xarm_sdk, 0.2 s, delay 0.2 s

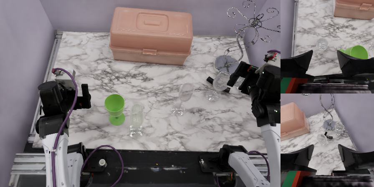R 267 -343 277, 87 -25 -42, -32 -94 -10, 91. L 232 314 191, 85 -11 -51, -7 -99 10, 91. Camera -170 86 936, 49 -3 -87, 0 -100 3
right.set_servo_cartesian([267.0, -343.1, 276.9, -166.5, -64.4, -30.8])
right.set_gripper_position(844)
left.set_servo_cartesian([232.3, 313.6, 191.4, 169.3, -58.6, 5.3])
left.set_gripper_position(850)

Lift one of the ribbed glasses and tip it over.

left.set_servo_cartesian([233.3, 334.7, 134.2, 180.5, -48.9, -11.4])
